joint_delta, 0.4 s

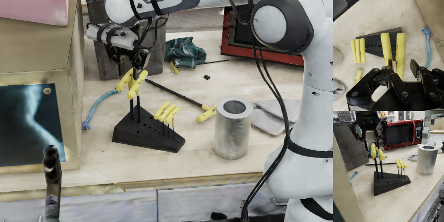R joints 5 14 36 -103 -9 113 77, 483 374 208, -1 0 -100, 57 82 -1, 43. Camera -706 421 996, 78 -10 -61, -13 -99 0

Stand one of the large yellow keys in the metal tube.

R500493498496501500498501
